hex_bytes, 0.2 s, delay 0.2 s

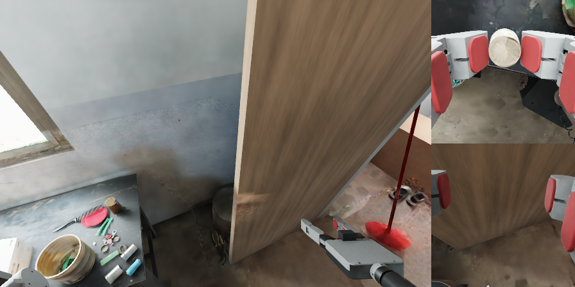R 409 734 306, 0 67 74, 100 -1 1, 106. L -650 823 70, 1 100 0, 84 -1 53, 27. Base. Camera 892, 0 70 72, 100 0 0

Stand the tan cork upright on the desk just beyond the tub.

800800800800800800000822851617816803823C0A800800800
